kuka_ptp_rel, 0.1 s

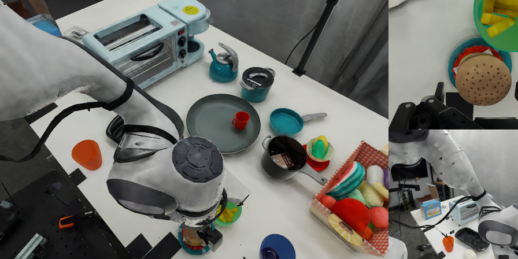R joints 44 24 -62 -143 42 147 128, 414 -179 58, -2 1 -100, -1 -100 -1, 88. Camera 305 -293 688, 41 42 -81, 71 -70 0

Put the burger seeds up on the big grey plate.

PTP_REL {A1 -0.55, A2 0.33, A3 0.63, A4 0.15, A5 0.63, A6 0.11, A7 -0.46}
GRIP(88.6)
